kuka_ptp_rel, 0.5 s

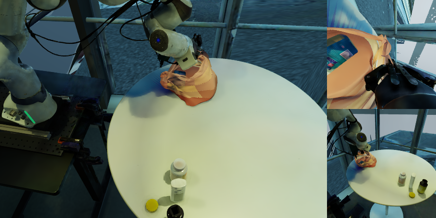R joints 4 30 23 -111 90 160 -42, 647 341 130, 40 69 -60, 16 59 79, 7. Camera 655 -604 862, -11 63 -77, 98 18 0

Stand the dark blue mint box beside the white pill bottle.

PTP_REL {A1 -3.59, A2 0.75, A3 0.68, A4 -1.51, A5 7.67, A6 -5.34, A7 -9.53}
GRIP(0.0)
